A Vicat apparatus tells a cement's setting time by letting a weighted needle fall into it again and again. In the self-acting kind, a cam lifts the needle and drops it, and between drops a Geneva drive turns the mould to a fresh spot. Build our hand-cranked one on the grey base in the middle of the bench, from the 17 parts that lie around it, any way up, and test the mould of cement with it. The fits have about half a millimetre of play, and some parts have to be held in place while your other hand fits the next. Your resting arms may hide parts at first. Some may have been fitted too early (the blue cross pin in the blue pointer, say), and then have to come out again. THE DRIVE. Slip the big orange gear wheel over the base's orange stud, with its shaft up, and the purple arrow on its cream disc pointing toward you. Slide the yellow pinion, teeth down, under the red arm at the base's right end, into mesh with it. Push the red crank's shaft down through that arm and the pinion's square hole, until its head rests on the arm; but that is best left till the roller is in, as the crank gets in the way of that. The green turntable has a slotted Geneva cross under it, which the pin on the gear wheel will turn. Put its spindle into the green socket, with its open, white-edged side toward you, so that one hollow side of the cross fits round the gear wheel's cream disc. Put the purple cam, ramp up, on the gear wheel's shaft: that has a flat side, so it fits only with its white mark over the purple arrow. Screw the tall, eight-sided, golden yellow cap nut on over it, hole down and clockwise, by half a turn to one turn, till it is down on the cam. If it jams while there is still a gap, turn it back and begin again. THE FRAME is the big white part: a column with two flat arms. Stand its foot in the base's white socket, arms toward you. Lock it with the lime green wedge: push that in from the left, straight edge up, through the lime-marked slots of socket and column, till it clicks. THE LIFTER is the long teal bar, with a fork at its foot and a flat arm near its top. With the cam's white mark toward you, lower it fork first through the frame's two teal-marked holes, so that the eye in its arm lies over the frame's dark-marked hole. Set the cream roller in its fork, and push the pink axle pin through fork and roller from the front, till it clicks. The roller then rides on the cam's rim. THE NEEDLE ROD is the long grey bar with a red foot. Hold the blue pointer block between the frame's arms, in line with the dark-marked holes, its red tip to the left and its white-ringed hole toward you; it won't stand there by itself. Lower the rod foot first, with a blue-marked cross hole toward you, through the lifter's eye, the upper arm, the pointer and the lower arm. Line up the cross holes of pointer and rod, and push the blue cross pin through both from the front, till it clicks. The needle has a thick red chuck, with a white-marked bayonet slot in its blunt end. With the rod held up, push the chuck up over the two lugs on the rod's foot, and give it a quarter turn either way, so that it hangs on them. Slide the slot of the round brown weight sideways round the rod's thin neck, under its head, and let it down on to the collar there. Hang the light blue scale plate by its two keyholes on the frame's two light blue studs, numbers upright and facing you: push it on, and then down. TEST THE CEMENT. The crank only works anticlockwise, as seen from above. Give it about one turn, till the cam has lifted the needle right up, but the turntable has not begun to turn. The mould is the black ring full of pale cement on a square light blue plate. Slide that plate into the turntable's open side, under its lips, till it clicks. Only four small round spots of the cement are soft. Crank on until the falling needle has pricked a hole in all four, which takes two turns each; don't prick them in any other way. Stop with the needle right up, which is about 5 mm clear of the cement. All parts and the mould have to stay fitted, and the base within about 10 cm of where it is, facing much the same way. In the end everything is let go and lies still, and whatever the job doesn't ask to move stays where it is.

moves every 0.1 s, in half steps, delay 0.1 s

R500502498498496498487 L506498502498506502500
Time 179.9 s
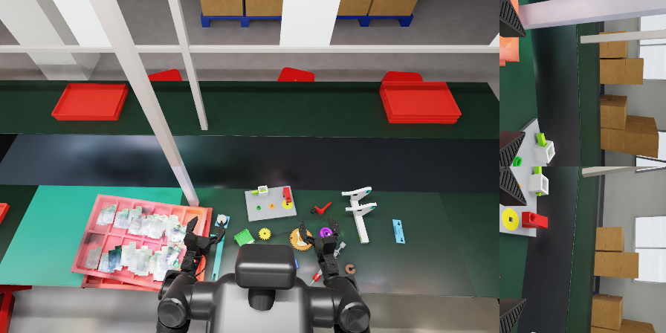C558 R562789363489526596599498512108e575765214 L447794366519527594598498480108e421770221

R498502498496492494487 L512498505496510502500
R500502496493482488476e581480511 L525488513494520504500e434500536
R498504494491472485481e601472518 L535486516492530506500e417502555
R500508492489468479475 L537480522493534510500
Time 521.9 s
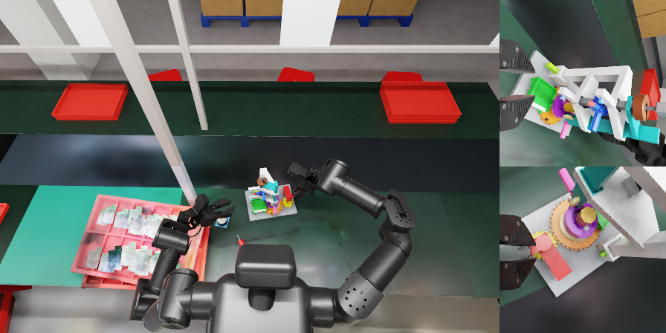C558 R546804396470594514541500591016e609718322 L471789375566554552562500421028e403781269

R486500507
R484500507
R484500503
R488500499
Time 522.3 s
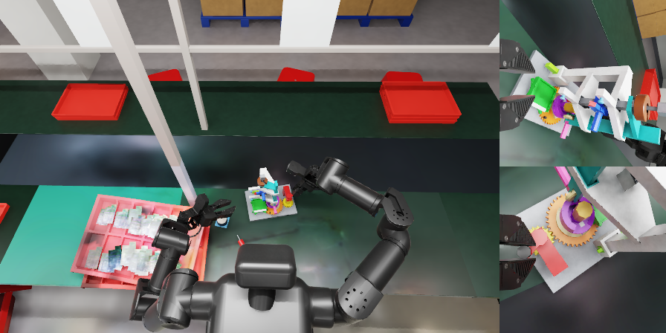C558 R545804398471595514541499591016e607717323 L471789375566554552562500421028e403781269

R488500497
R488500497
R488500497
R488500497
R488500497
R488500497
R488500497
R488500497
R488500497
R490500495
R490500495
R488500495500498502516
R490500497500498502516
R492500496498498502514
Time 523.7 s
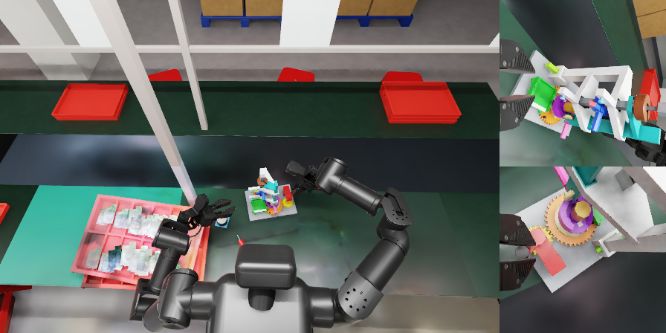C558 R543804398470594514540499592021e607717323 L471789375566554552562500421028e403781269

R510504499498502498506
R510504503
R506502502
hold
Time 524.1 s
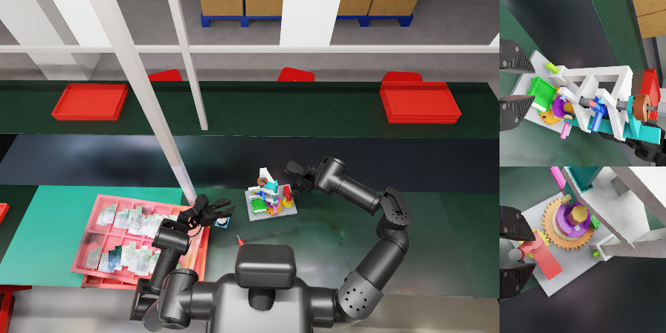C558 R543804398469594513540500592030e607717324 L471789375566554552562500421028e403781269

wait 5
R506500504500494500500
R510498505500490500500
R510498503
hold
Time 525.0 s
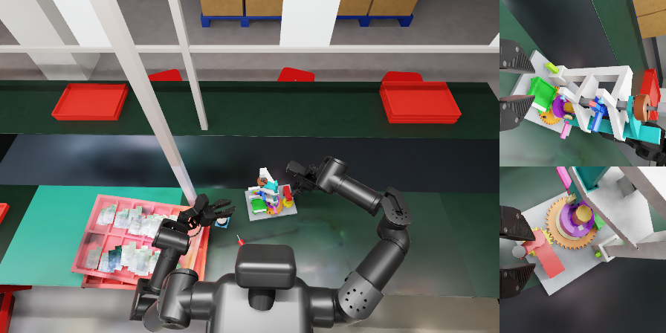C558 R545804399469594512536500593030e607717323 L471789375566554552562500421028e403781269

R498500500500500502469
R498500500500500502469
R500500500500500500478
R500500500500500500484
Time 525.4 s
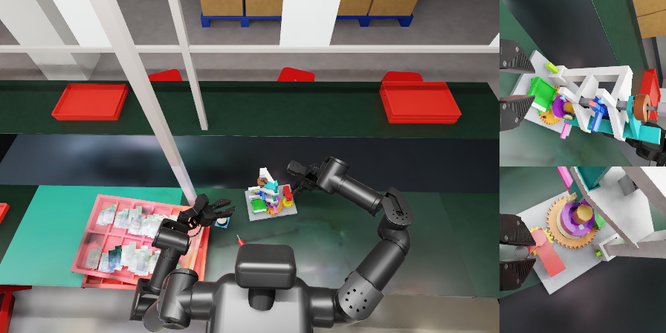C558 R545804399469594512536500593017e607717323 L471789375566554552562500421028e403781269

R500500500500500500483
R500500500500500500483
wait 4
R498500502
R496502502
R492502506
R491500511
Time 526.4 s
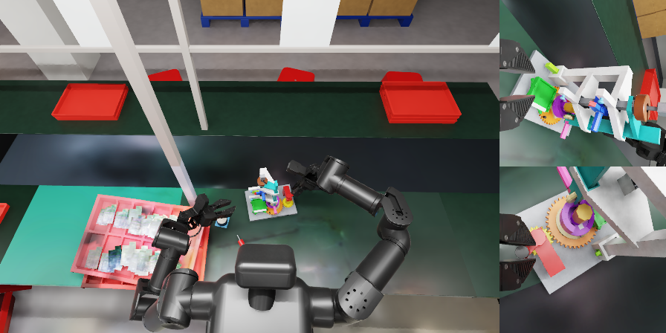C558 R545804399469594512536500593017e607717324 L471789375566554552562500421028e403781269

R492500508
R492502506
R490502507
R492500504
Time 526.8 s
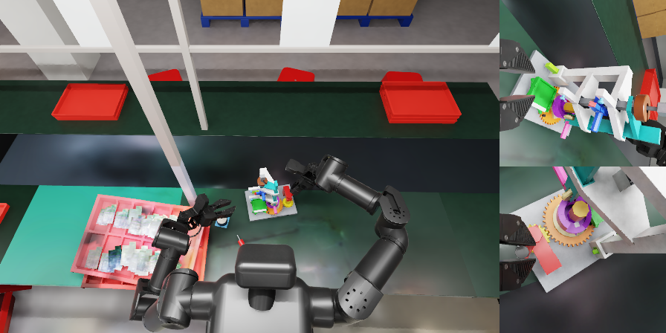C558 R544804401469594512536500593017e605717325 L471789375566554552562500421028e403781269

R496502500
hold
hold
R498500500500498500516
R498500500500498500516
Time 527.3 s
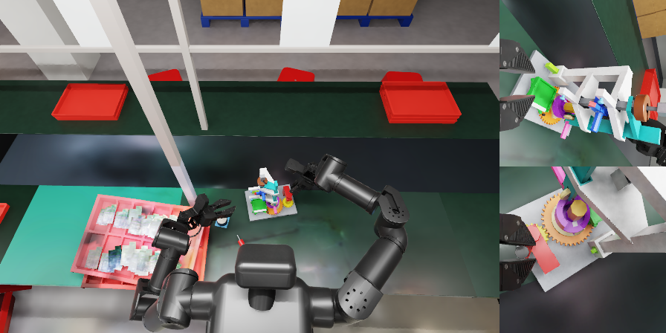C558 R543804401469594512536500593017e605717325 L471789375566554552562500421028e403781269

R498502500500500500514
R498500500500500500506
hold
hold
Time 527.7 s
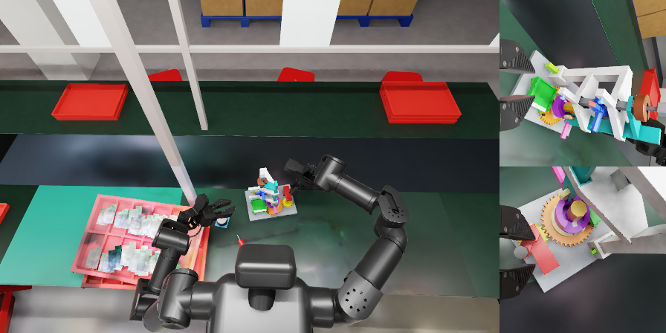C558 R543804401469594512536500593031e605717325 L471789375566554552562500421028e403780269

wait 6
R504490500 L502504496502504502500
R508480498 L504506494502508506500
R519458491502502502500 L503514486501516516505
R527440486504504504500 L505514482503522522505
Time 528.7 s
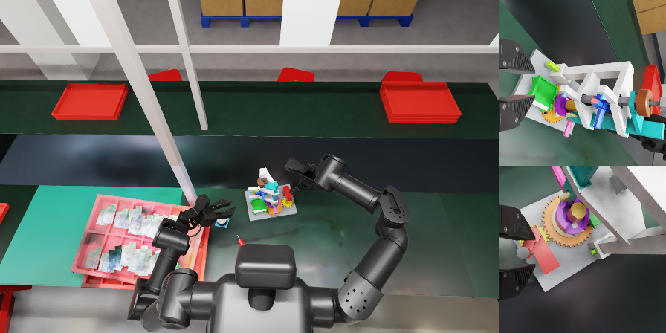C558 R544801400469594512536500593031e606716324 L471790374567556550558503419029e401779270

R520456493 L505508490503514514500
R523476477509508514500 L507512488503518516500
R533484454516514527500 L507516482505526524500
R553488445518520531500 L507518480506528528505
